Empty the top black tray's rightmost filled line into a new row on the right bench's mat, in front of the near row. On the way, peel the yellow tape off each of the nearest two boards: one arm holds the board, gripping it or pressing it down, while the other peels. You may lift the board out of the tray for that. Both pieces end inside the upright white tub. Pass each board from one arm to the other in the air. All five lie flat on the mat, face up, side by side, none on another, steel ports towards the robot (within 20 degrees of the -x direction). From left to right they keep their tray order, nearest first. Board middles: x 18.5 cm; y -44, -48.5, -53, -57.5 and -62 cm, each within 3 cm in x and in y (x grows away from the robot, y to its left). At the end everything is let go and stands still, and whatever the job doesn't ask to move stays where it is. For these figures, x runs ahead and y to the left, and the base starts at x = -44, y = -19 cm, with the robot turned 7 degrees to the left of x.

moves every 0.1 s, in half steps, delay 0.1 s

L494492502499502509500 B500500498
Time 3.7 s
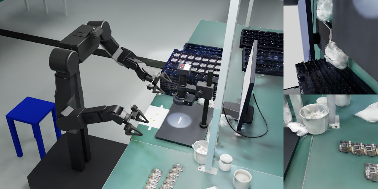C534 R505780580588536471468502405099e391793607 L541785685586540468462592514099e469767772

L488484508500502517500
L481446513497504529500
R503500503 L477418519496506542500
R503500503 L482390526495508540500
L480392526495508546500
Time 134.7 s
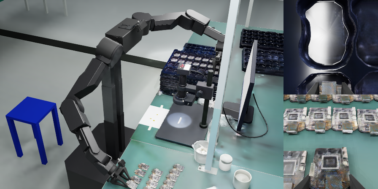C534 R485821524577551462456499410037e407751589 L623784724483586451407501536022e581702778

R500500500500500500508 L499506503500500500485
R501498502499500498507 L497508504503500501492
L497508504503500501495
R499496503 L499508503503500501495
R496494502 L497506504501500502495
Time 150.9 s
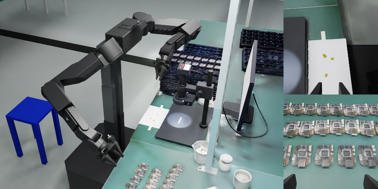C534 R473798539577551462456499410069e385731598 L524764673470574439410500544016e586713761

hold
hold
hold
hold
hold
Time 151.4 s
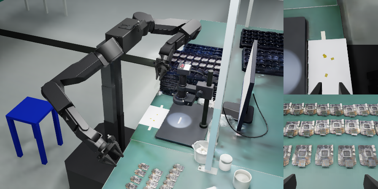C534 R473798539577551462456499410069e385731598 L524764673470574439410500544016e586713761

hold
hold
hold
hold
hold
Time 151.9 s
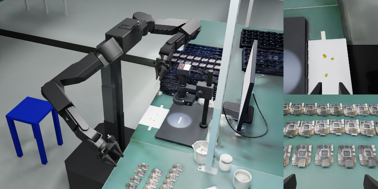C534 R473798539577551462456499410069e385731598 L524764673470574439410500544016e586713761

done
